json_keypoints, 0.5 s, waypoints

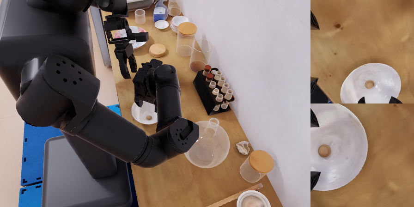R 243 24 83, 5 8 -100, 82 -58 0, 64. L 197 198 115, 12 -44 -89, -48 -81 34, 68. Camera 141 -545 935, 13 56 -82, 97 -22 0
{"right": {"points": [236.3, 14.4, 202.6, 208.4, 47.7, 83.2, 277.0, -0.5, 83.1]}, "left": {"points": [183.2, 251.3, 221.7, 175.9, 162.9, 129.8, 218.1, 233.7, 100.1]}}

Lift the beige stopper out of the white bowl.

{"right": {"points": [238.1, 17.5, 179.4, 214.8, 38.6, 59.5, 265.9, 3.1, 59.4]}, "left": {"points": [183.3, 251.2, 221.7, 176.0, 163.0, 129.7, 218.1, 233.3, 100.2]}}
